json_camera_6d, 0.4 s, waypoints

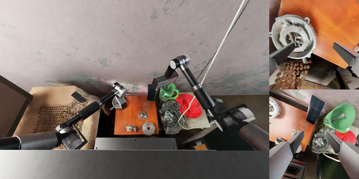R 188 -10 855, -4 41 91, 92 -34 19, 46. L -111 131 984, 3 52 85, 53 72 -46, 82. Base. Camera 978, -1 -52 -85
{"right": {"position": [0.188, -0.010, 0.855], "rotation": [-0.385, -0.849, 0.362, 0.922, -0.335, 0.194], "gripper": 0.046}, "left": {"position": [-0.111, 0.131, 0.984], "rotation": [0.850, -0.461, 0.255, 0.526, 0.717, -0.457], "gripper": 0.082}, "base": [0.000, 0.000, 0.000]}

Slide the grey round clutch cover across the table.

{"right": {"position": [0.188, -0.009, 0.855], "rotation": [-0.385, -0.849, 0.363, 0.922, -0.335, 0.195], "gripper": 0.046}, "left": {"position": [-0.107, 0.129, 0.985], "rotation": [0.850, -0.461, 0.255, 0.526, 0.717, -0.457], "gripper": 0.082}, "base": [0.000, 0.000, 0.001]}
